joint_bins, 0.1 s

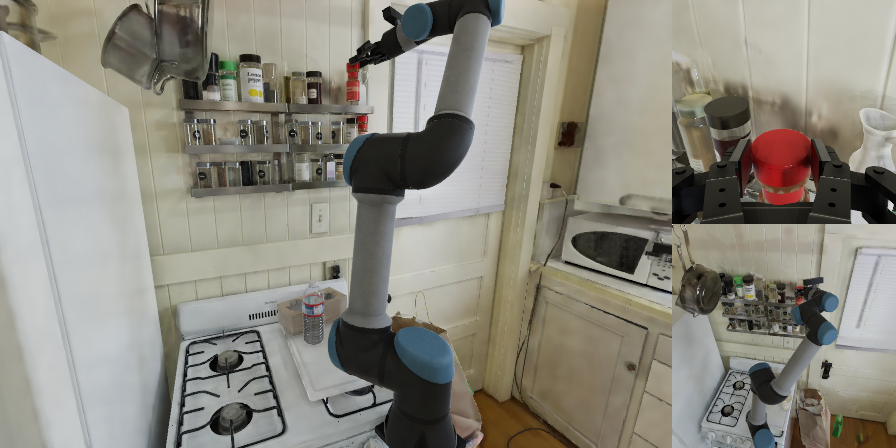R joints -245 -80 23 -49 -16 -73, 507 -208 906, 91 33 -26, 34 -94 -1, 39. Camera -389 467 639, 81 -53 -23, -55 -84 -1

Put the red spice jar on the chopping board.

128 128 128 128 128 128 1
